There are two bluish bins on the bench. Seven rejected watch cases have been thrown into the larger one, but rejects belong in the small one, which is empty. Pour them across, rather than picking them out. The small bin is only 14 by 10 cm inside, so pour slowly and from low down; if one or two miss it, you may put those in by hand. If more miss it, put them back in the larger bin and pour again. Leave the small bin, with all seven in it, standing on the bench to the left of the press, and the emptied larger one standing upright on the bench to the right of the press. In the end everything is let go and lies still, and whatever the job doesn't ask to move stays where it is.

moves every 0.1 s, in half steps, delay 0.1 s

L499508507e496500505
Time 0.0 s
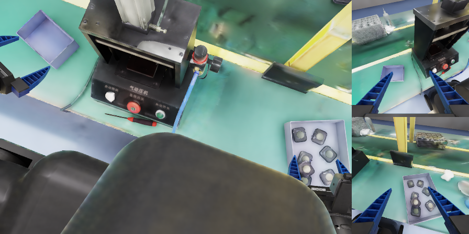C581 R590692252510557582599497490102e551626142 L419669313555561558573500432102e399642213

L500530527497500499500e485496519
L503560548493500499500e470492538
L502588555488502502500e463488551
L497612551486502507500e461486559
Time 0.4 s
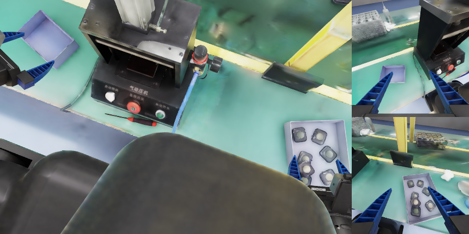C581 R590692252510557582599497490102e551626142 L418680321554564555573497432102e395641219

L486624539485500515500e464482557
L475622522483502520500e469480552
L472600510488502520500e476482544
L479562504491502514500e485488528
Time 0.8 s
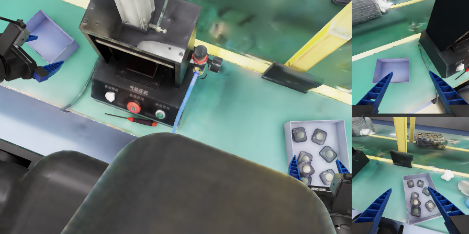C581 R590692252510557582599497490102e551626142 L413704327545575549574499432102e389638228

L493524499497502506500e495496512
L499502503
hold
hold
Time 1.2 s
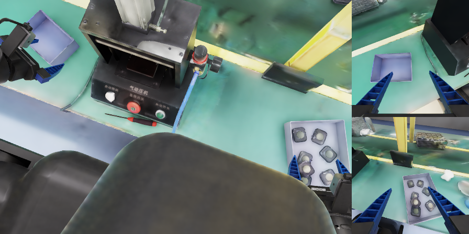C581 R590692252510557582599497490102e551626142 L412707327543577547573500432102e387637231

hold
L501502502500500500460
L504504503500500500460
L505508506500500500460
L508510507500500500460
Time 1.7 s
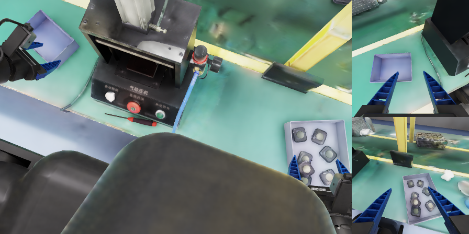C581 R590692252510557582599497490102e551626142 L413708327543577547573501432056e387637231

L509514509498500501467
L509516509497498499483
L509524509
L509532509
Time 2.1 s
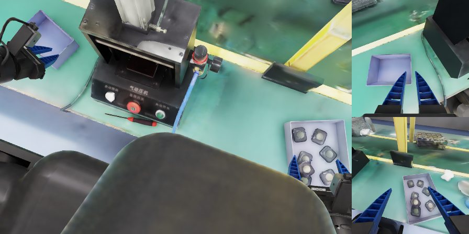C581 R590692252510557582599497490102e551626142 L414712329543578546573500432024e389639234

L511542508
L510548511
L508538507
L505524504
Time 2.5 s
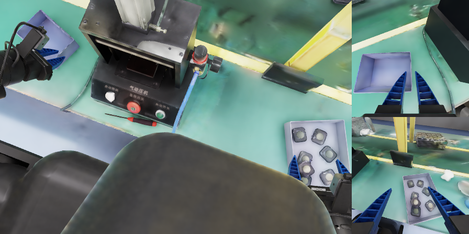C581 R590692252510557582599497490102e551626142 L416720330543578546573500432024e392642236

L502512504502500499476
L504504503500500500476
L504500503500500500489
hold
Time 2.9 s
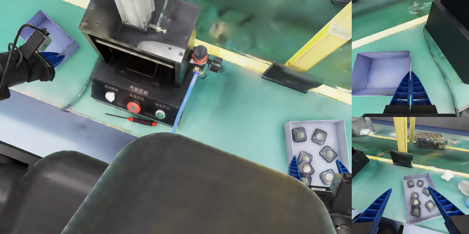C581 R590692252510557582599497490102e551626142 L416722330543578546574500432002e393643237

hold
hold
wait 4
L500482500
L498464501
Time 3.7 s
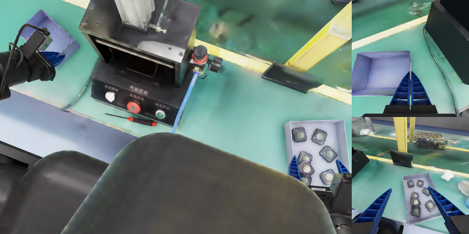C581 R590692252510557582599497490102e551626142 L417721331543577546574500432002e392643237

L495456498
L495458498
L496476497
L495492498
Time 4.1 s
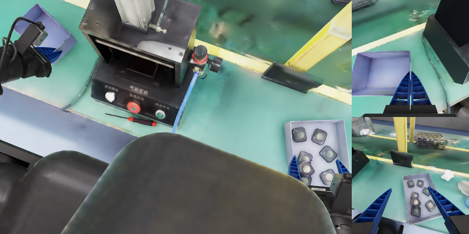C581 R590692252510557582599497490102e551626142 L416713331543577547573500432002e390640235

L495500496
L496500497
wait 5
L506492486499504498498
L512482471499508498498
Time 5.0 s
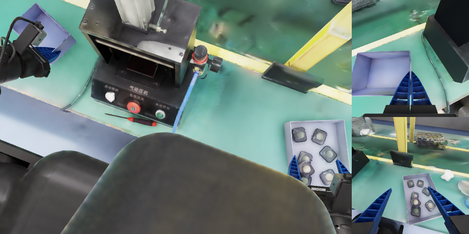C581 R590692252510557582599497490102e551626142 L417712329544577546572500431002e389639233

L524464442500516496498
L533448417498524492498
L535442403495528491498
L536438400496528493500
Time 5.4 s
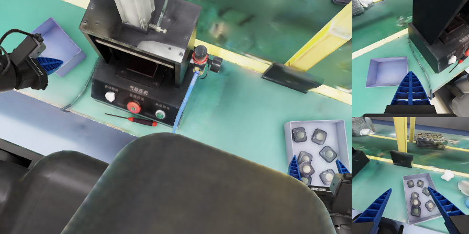C581 R590692252510557582599497490102e551626142 L423702314555575537560495420000e386633225

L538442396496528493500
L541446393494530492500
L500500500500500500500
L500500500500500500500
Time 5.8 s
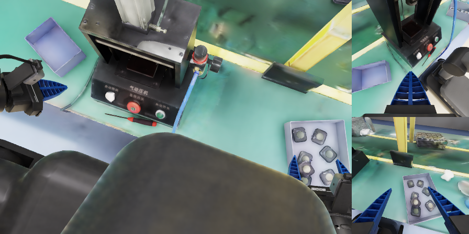C581 R590692252510557582599497490102e551626142 L428694300561574527549492413000e385627217

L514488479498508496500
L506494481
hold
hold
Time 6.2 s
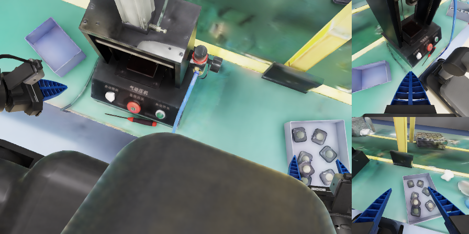C581 R590692252510557582599497490102e551626142 L430693298563573525545491411000e384627217

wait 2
L491506514501496502524
L483510527500490504524
L468522560501482511516
L455534582501476515500
L457546586503476514500
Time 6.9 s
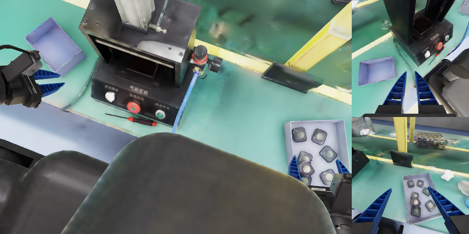C581 R590692252510557582599497490102e551626142 L423697309554578532557495418022e384629222

L465558579504478512500
L482550552504486507500
L496538531504494503500
L502522512
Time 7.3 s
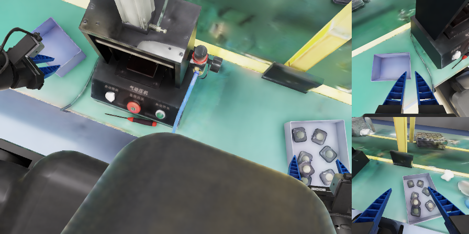C581 R590692252510557582599497490102e551626142 L417707320545580540566500425022e385633228

L505506504
hold
hold
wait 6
L505508504
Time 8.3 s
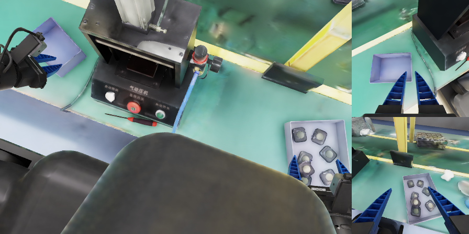C581 R590692252510557582599497490102e551626142 L418708321545580540566500425022e386635230

L512516510
L514534510
L514548510
L510554506
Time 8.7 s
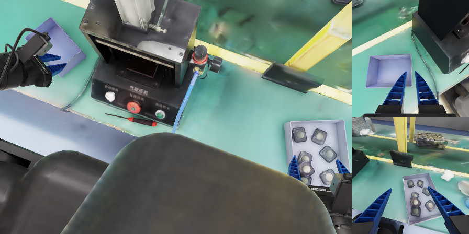C581 R590692252510557582599497490102e551626142 L420714323545580540566501425022e388638232

L507552505
L504538503
L503524501
L499510503498498501477
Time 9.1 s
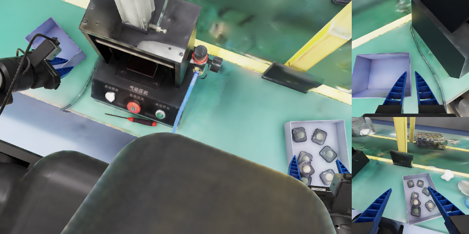C581 R590692252510557582599497490102e551626142 L421722323545580540566501425022e391642234

L500504500498498501477
L500500500500500500490
hold
hold
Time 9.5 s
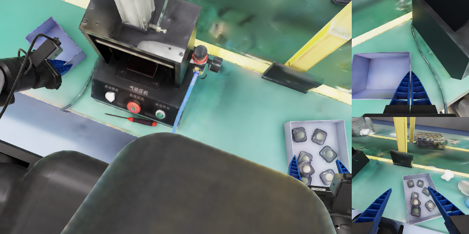C581 R590692252510557582599497490102e551626142 L421723323544580540567500426002e391641234

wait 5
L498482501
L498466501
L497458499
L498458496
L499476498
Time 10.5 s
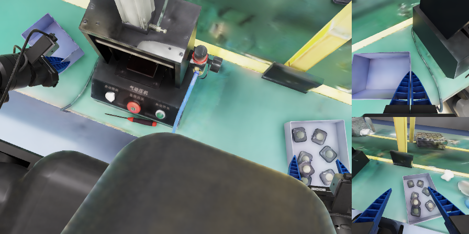C581 R590692252510557582599497490102e551626142 L422715324545580540567500426002e389639233

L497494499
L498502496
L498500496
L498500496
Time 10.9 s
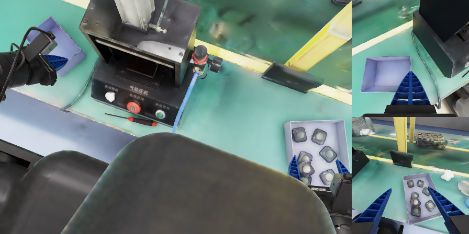C581 R590692252510557582599497490102e551626142 L421714324544580540567500426000e388638233

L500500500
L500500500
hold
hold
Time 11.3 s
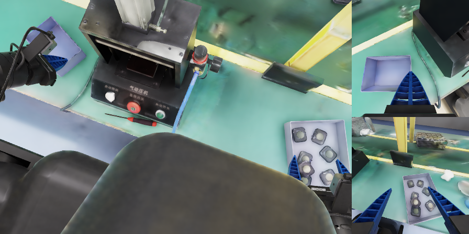C581 R590692252510557582599497490102e551626142 L421714324544580540567500426000e388638233

L500500500500500500524
L500500500500500500524
L500500500500500500516
hold
hold
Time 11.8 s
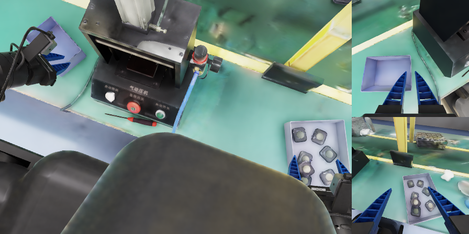C581 R590692252510557582599497490102e551626142 L421714324544580540567500426023e388638233

hold
hold
L500504500500500500540
L500510500500500500540
L502520499500500500540
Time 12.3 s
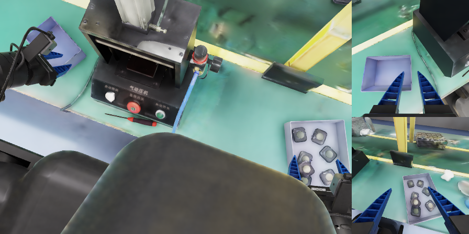C581 R590692252510557582599497490102e551626142 L421715324544580540567500426056e389639233

L503530501500500500540
L503532501500500500533
L503532501501500497516
L503524501
